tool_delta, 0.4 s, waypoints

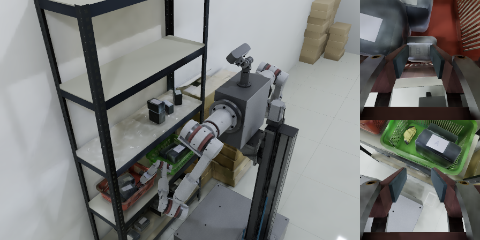R 136 1356 1702, -53 84 10, 18 0 98, 42. L -250 1484 1438, -39 86 32, 64 0 77, 35. Camera 1145, 0 56 83, 100 0 0

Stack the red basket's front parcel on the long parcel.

R501497501498500501501 L507523505499499500499
